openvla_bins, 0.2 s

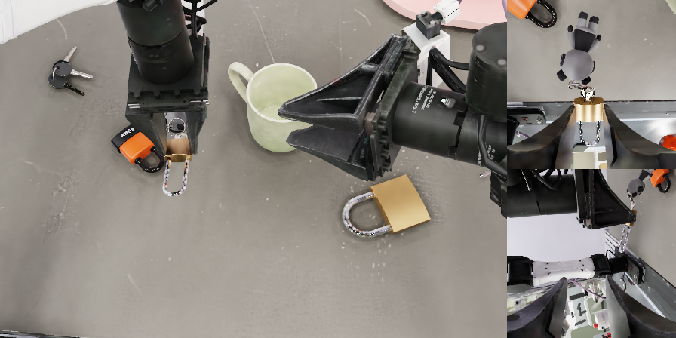R 44 -46 591, -85 -27 45, 23 58 78, 41. L -82 -34 702, 8 52 85, 100 -4 -7, 29. Camera 728, -1 -48 -88

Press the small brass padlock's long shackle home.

106 133 150 129 125 129 112 118 120 125 128 85 65 0
